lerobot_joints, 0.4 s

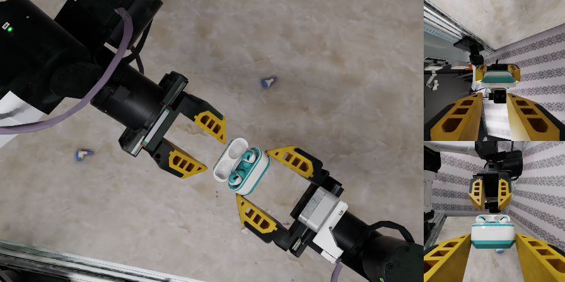R joints 27 62 20 51 -41 -6, 235 -67 271, 38 92 11, 90 -40 20, 59. L joints -30 101 104 -74 58 -98, 249 -3 304, -26 -82 -51, 89 -41 20, 30. Camera 154 -24 769, 23 4 -97, 19 -98 0
{"right_j1.pos": 26.7, "right_j2.pos": 61.8, "right_j3.pos": 19.5, "right_j4.pos": 50.6, "right_j5.pos": -41.4, "right_j6.pos": -5.6, "right_grip.pos": 63, "left_j1.pos": -30.0, "left_j2.pos": 101.1, "left_j3.pos": 104.2, "left_j4.pos": -74.0, "left_j5.pos": 58.1, "left_j6.pos": -98.2, "left_grip.pos": 32}

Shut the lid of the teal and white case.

{"right_j1.pos": 24.6, "right_j2.pos": 67.3, "right_j3.pos": 22.6, "right_j4.pos": 58.8, "right_j5.pos": -44.6, "right_j6.pos": -1.3, "right_grip.pos": 20, "left_j1.pos": -27.1, "left_j2.pos": 103.7, "left_j3.pos": 103.2, "left_j4.pos": -70.5, "left_j5.pos": 63.9, "left_j6.pos": -98.5, "left_grip.pos": 31}
